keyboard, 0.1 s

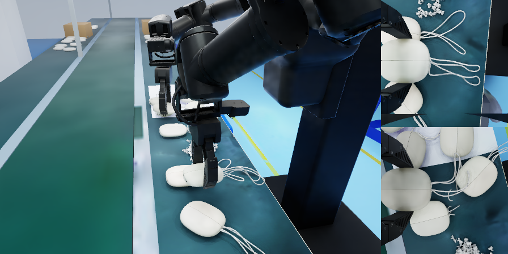R -95 431 951, 2 100 -1, -7 0 -100, 88. L 35 437 541, 0 100 0, 25 0 -97, 89. Camera 492, 0 47 88, 100 -1 0

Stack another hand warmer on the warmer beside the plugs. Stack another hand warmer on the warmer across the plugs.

R> d3 f1 s14 q2 x15 L> a11 w9 e1 x14
